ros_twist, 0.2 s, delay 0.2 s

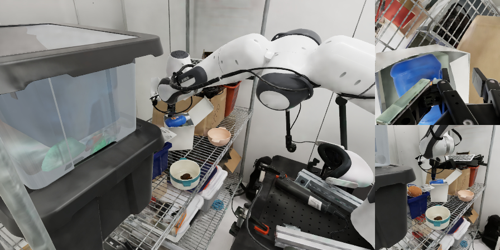R 853 -139 169, 37 -23 -90, 61 -67 42, 36. Camera 219 621 650, 50 -72 -49, -82 -57 0

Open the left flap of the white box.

twist: {linear: {x: 0.002, y: -0.001, z: -0.004}, angular: {x: 0.00, y: 0.00, z: 0.00}}
gripper: {position: 0.036}
